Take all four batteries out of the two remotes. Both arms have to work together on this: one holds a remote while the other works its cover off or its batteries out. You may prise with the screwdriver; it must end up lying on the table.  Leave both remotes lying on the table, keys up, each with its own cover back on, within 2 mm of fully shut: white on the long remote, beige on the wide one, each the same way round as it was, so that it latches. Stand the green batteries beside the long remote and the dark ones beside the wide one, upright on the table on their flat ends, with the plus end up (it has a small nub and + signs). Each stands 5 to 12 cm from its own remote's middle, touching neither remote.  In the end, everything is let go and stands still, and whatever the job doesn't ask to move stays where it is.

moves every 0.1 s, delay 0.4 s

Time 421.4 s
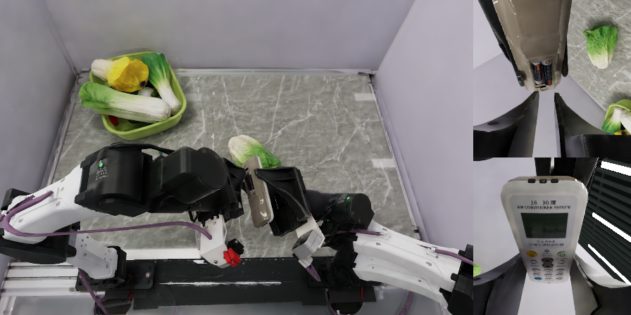C560 R508639318415451484548413512049 L505637320568568527433573486019

L507503501
L506501501
L505501500
L504501500
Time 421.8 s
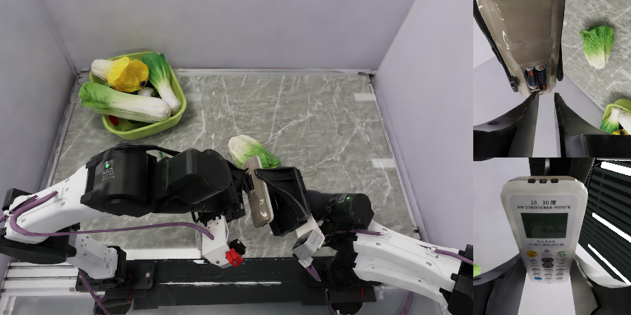C560 R508639318415451484548413512049 L505639320566570527431571485019

L504501500
L503501500
L503500500
L501498500
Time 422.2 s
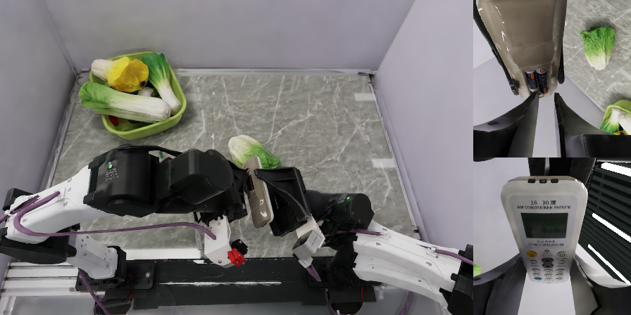C560 R508639318415451483548413512049 L506640320567570527431571485019

L501497500
hold
hold
hold
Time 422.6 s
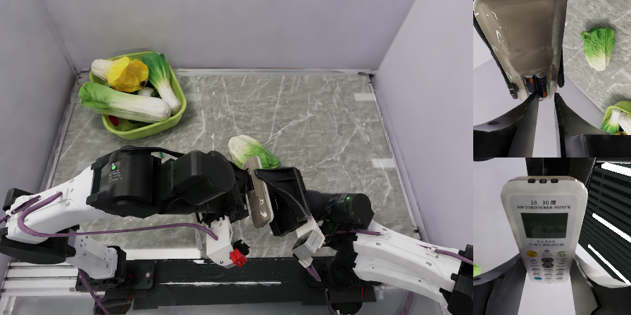C560 R508639318414451483548413512049 L506640320567569527432572485019

hold
L501502501
L502504502
L503504502
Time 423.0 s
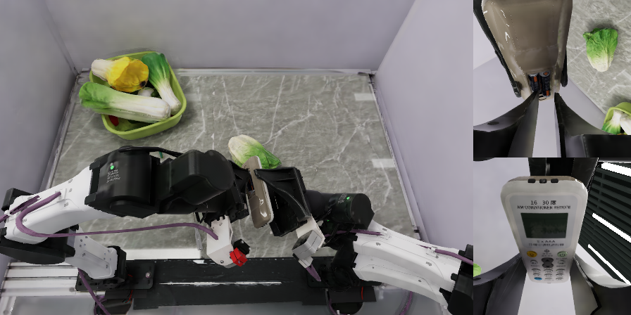C560 R508639318414451483548413512049 L507640320568568527433573485019

L503504502
L504504502
L505505502
L504505502
L504505501
L504505501
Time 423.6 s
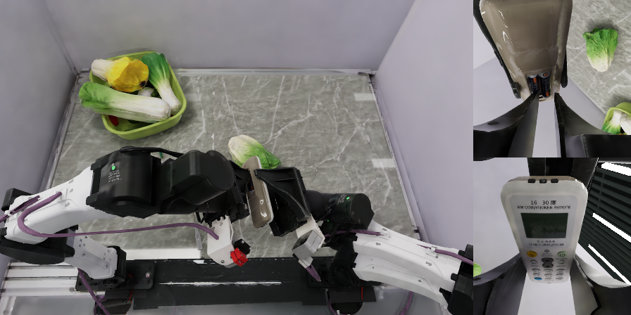C560 R508639318414451483548413512049 L507640320568568527433573485019

L504505501
L504505501
L504505501
L504504501
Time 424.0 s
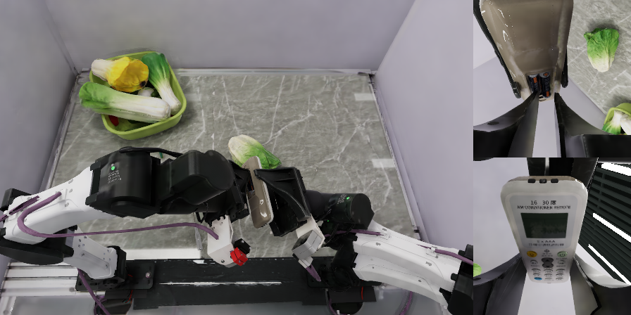C560 R508639318414451484548413512049 L507640321568568527434573485019

L504504500
L504504500
L504504500
L504504500
L503504500
L503503500
L503503499
L503503499
R500499498 L503503499
R500499498 L503503499
L503503499
L503503499
L503503499500501501495
L503504499500501501495
L502505499500501501493
R500499498 L502506498500501501495
R500498498 L502505498500501501494
R501497498 L503504498
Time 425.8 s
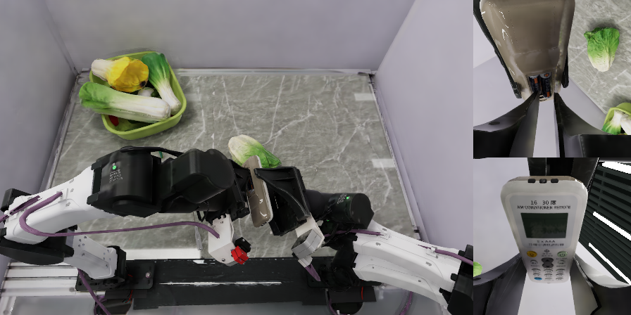C560 R508639318414451485547413512049 L507640321568567528434573485017

R501496498 L504502498
R501497498 L503501498
R501497498 L504500498499501500490
R501497498 L504500498499501500490
